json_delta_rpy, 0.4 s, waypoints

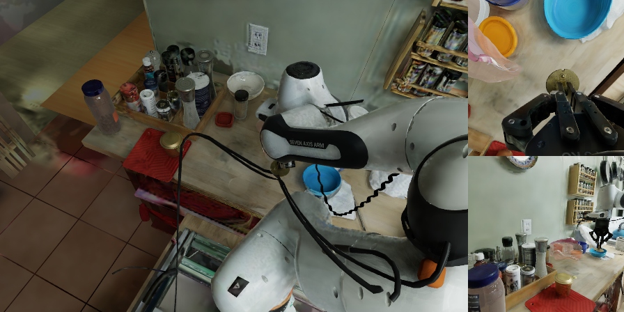R 334 83 118, 0 1 -100, -84 -55 -1, 10. Camera -193 -16 878, 53 25 -81, 43 -90 0

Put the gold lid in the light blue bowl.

{"arm": {"position": {"x": 38.1, "y": -98.3, "z": -8.1}, "rotation": {"roll": -0.7, "pitch": 0.2, "yaw": -18.0}, "grip": 0.00}}
